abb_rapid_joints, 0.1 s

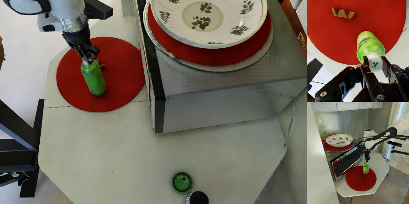R joints 1 13 -3 -118 0 130 126, 581 -18 208, -1 0 -100, 78 -62 0, 29. Camera 778 -551 917, 2 45 -89, 100 -5 0
MoveAbsJ [1.3,12.7,-3.1,-117.9,0.1,129.8,125.7], vmax, fine, tool0;
g_MoveTo 29.4;

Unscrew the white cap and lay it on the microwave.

MoveAbsJ [1.2,13.1,-3.0,-118.1,0.2,130.4,125.1], vmax, fine, tool0;
g_MoveTo 0.0;
